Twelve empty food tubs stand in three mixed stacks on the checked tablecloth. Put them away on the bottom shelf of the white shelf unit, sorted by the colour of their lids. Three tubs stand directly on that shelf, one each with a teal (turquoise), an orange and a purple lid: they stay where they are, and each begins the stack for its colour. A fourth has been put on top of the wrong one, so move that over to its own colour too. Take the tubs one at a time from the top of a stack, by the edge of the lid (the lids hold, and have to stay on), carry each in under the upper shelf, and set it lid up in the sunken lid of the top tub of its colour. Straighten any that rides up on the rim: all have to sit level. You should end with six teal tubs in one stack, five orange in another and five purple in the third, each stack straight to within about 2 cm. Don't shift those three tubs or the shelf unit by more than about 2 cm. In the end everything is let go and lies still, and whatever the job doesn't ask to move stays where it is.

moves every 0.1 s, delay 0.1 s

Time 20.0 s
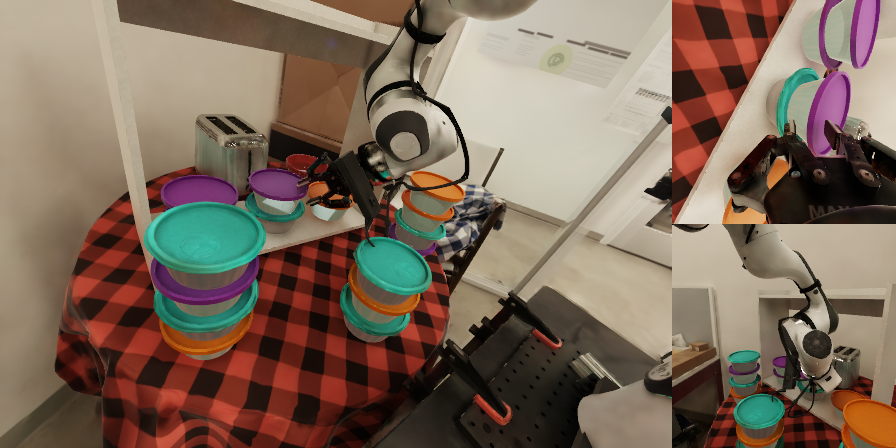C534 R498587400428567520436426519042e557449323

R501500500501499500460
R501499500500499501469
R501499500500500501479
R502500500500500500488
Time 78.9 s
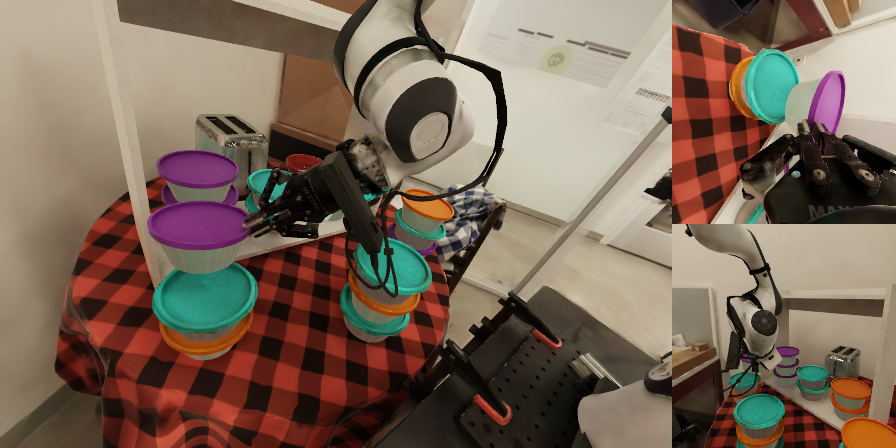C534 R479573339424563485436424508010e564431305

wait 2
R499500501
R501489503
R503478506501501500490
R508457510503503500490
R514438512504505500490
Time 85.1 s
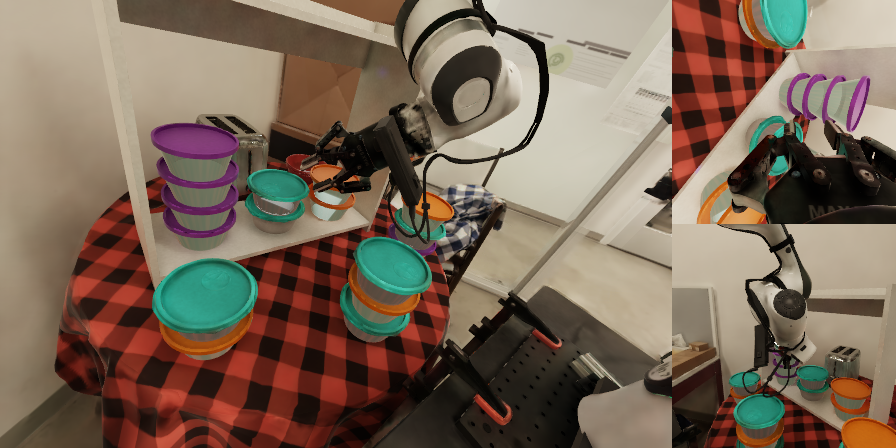C534 R502562370424565505435424501044e577425307

R586503466498487502500
R585502467498488502500
R584502467498489502500
R581502468498490502500
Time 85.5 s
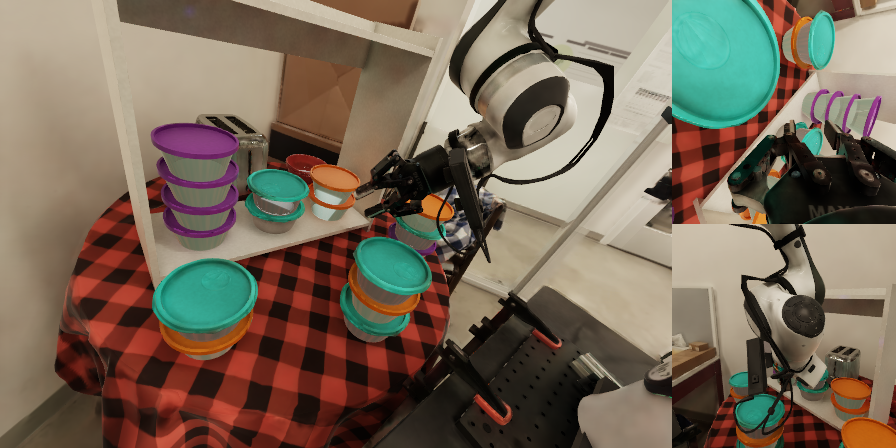C534 R528567364426567495433426494044e586422307

R579502469498491502500
R569500472499493503500
R561499475499494503500
R548498478499495503500
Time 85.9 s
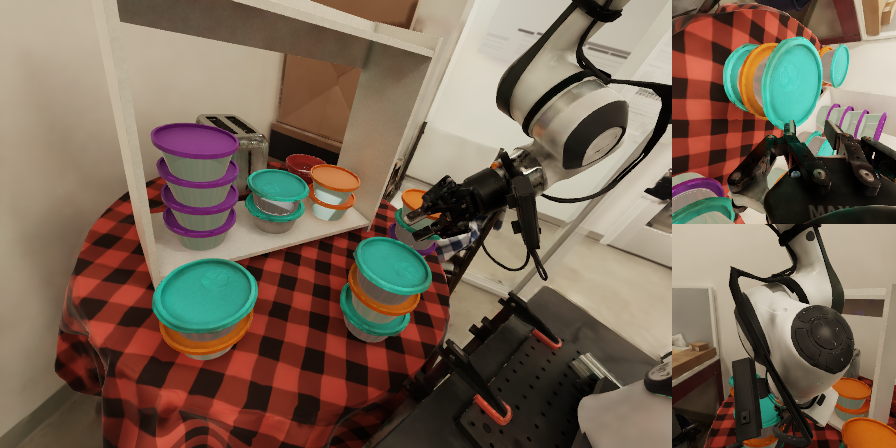C534 R552570357428568489433427489044e594421309

R540497481499496503500
R530496484498497503500
R525496486498498503500
R516495489498499503500
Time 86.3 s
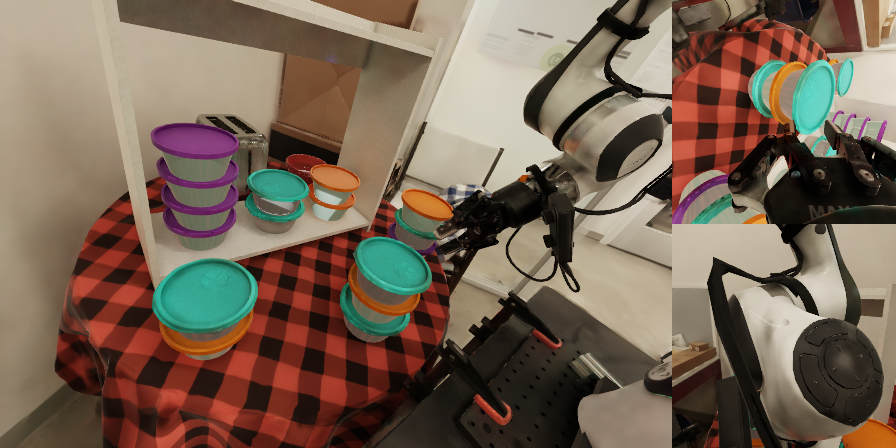C534 R565572353428568486433427486044e598421309

R509495491499499503500
R504494493
R501494493
R501494494
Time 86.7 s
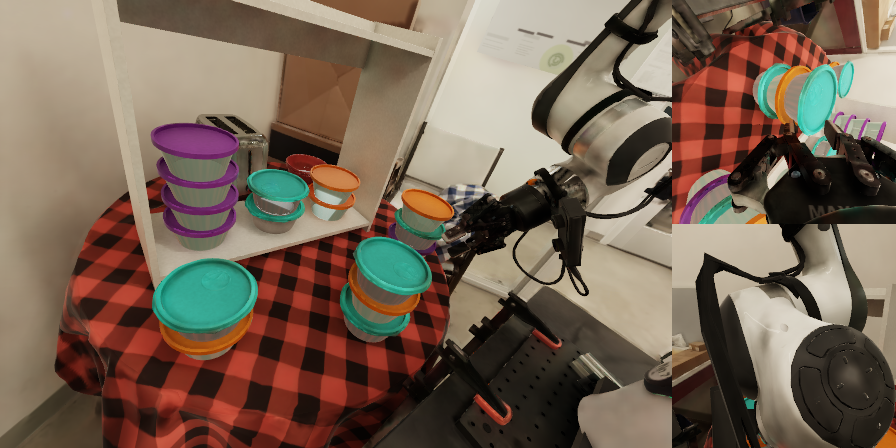C534 R567572352428568486434426486044e599421310

R501494494
R501495495
R501496497
R500497498
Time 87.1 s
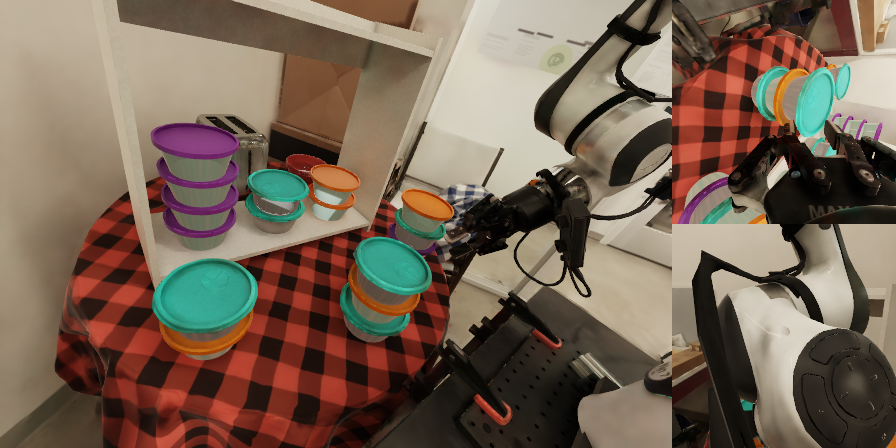C534 R568571351427566485435425486044e600421310

R499497499
R498498500
hold
hold
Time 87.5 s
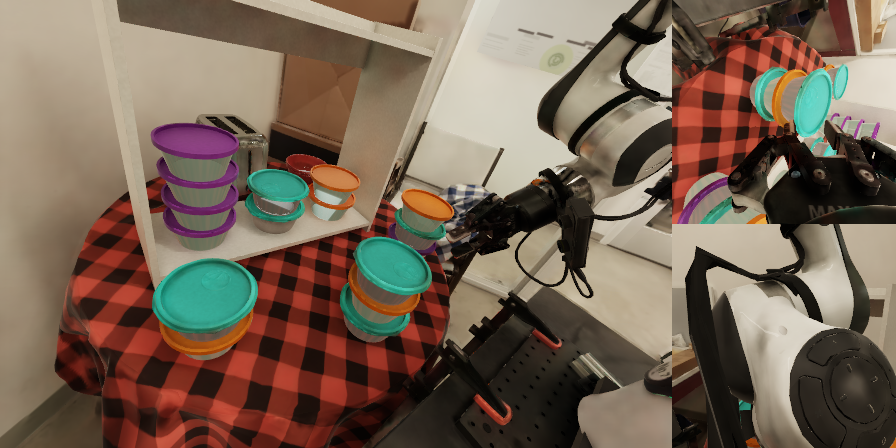C534 R568570351426566485436425486044e600421309

hold
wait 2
R495510499
R491519498
R484529497
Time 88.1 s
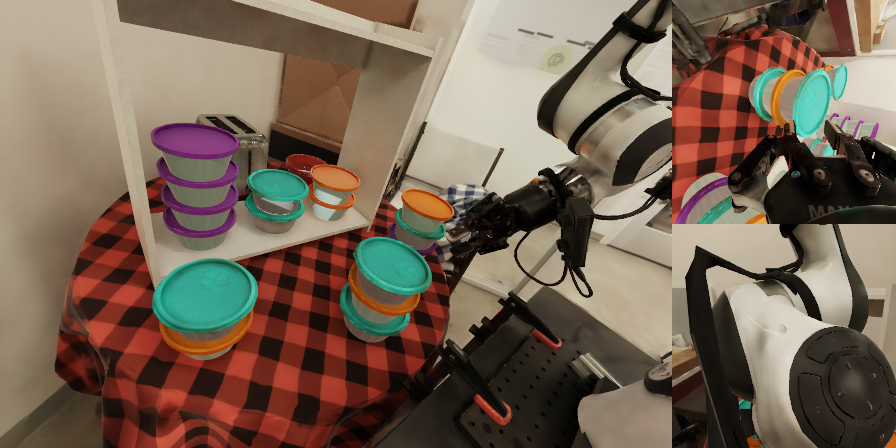C534 R567570350426565485436424486044e600421309

R479537497499501498500
R482535498
R484533501
R487530505
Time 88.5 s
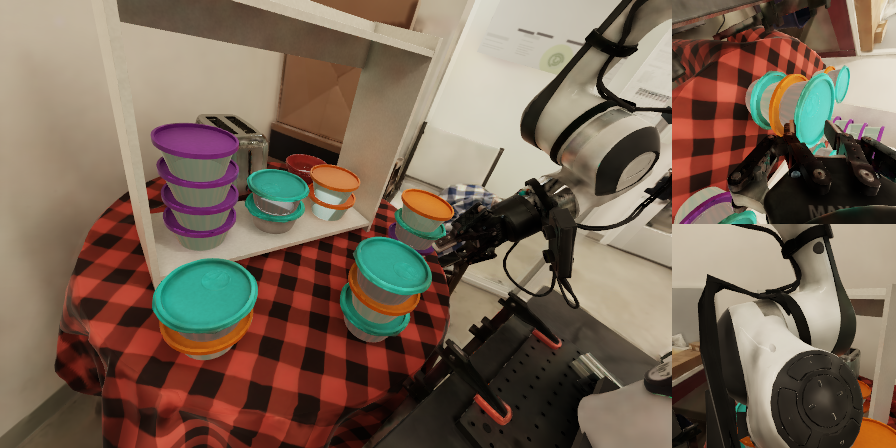C534 R562576347426565484436424488044e595423313

R490524507
R493519507
R496515507
R497512507
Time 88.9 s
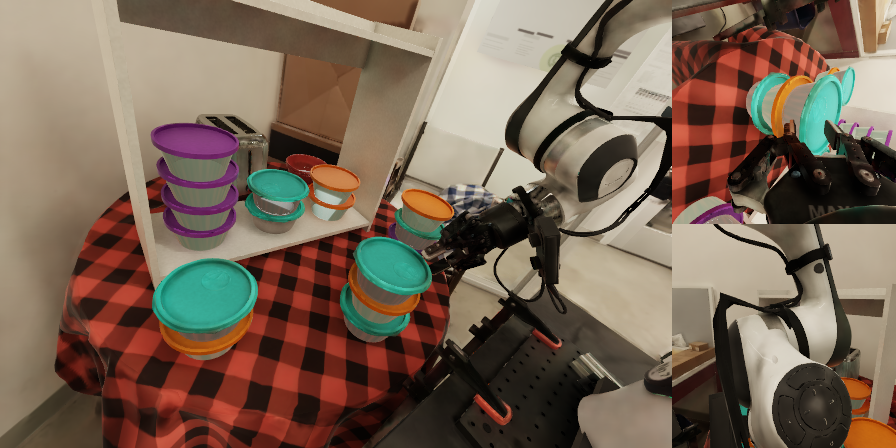C534 R559580347427566483435425488044e591426317

R497510507
R497510507
R497510507
R498510505
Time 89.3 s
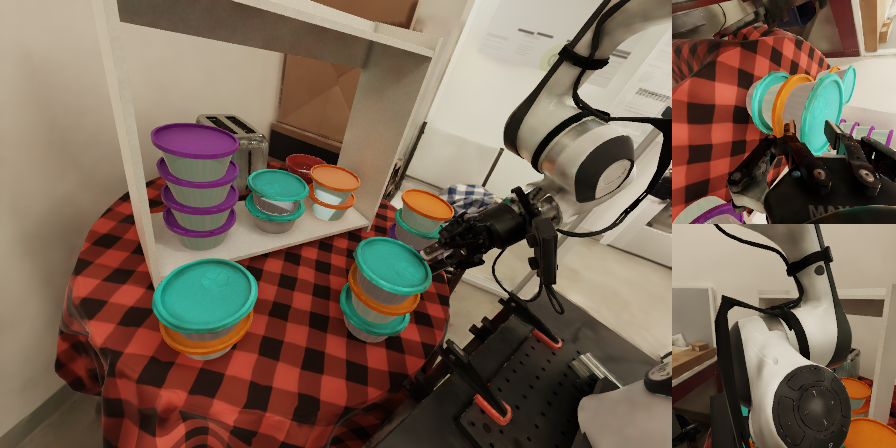C534 R559581348426566484435425488044e590427318

R500508503
R501505502
R502502502501500500460
R502499502501500500460
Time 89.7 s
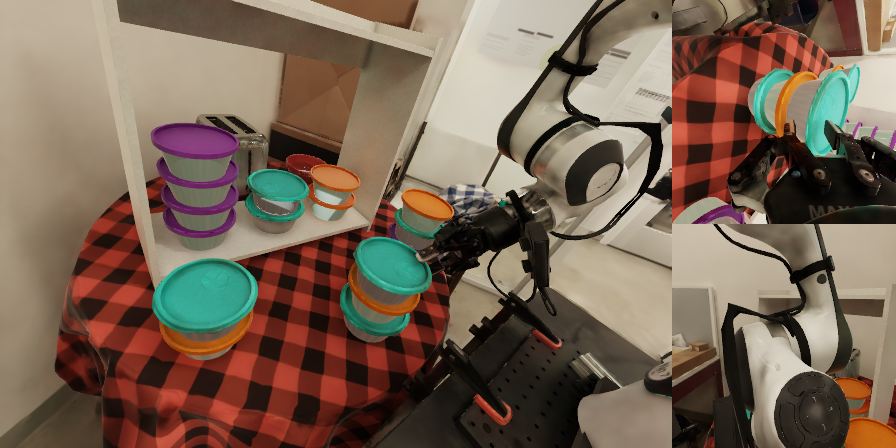C534 R558583348427566484435425487042e588428320

R501498501500500500460
R501497500500500500469
R501497500500500501479
R501498499500500500486
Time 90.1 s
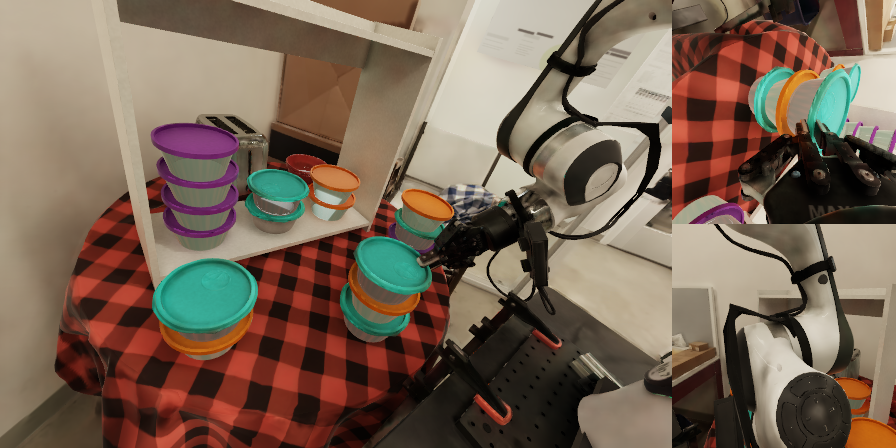C534 R558583349427567485435425486014e588428320

R501498499500500500486
R501498499500500500486
R501498499
R501498499
R501498498
R501498498
R500493498
R500487498
R500479498
R499472497
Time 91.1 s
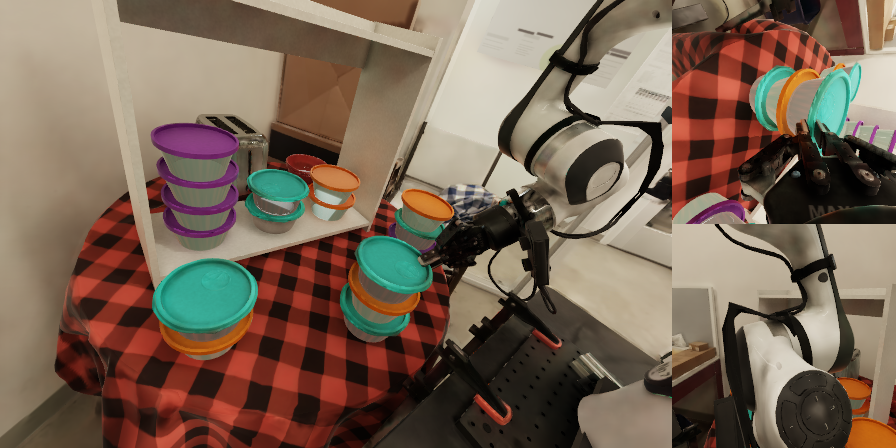C534 R559582350427567485435426486014e589428319

R499475497
R499480497
R500487496498502501490
R501493496497502500490
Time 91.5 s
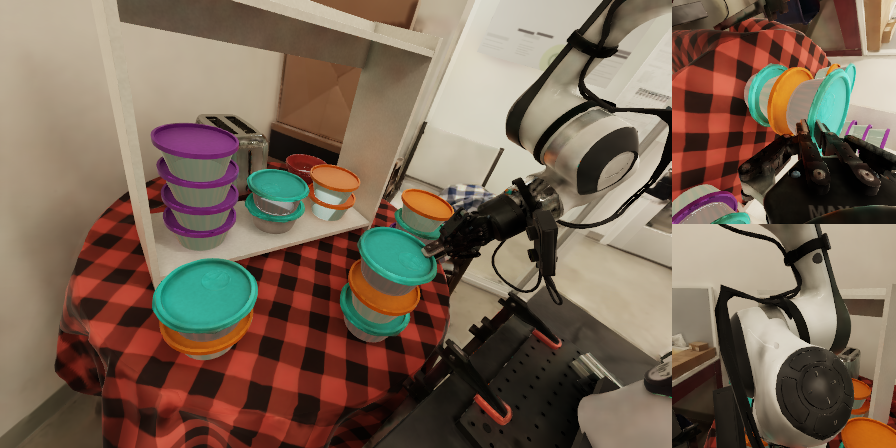C534 R558577350427567486435426484014e593424314

R501496496497501500490
R501496496497501500490
R500496497
R499496498
